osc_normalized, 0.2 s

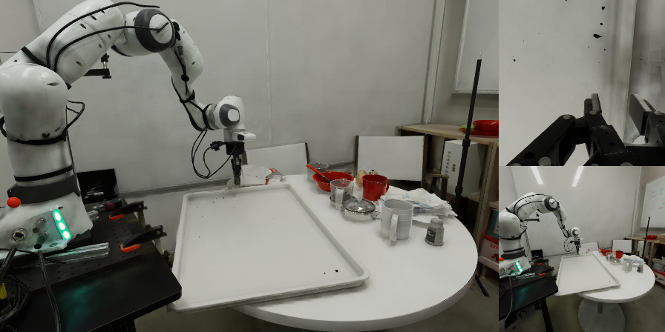R 608 197 59, -10 -15 -98, 40 90 -18, 35. Camera 63 -800 459, 50 82 -28, 84 -53 -5

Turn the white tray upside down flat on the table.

[0.002, -0.005, -0.056, -0.005, 0.011, 0.004, 0.22]
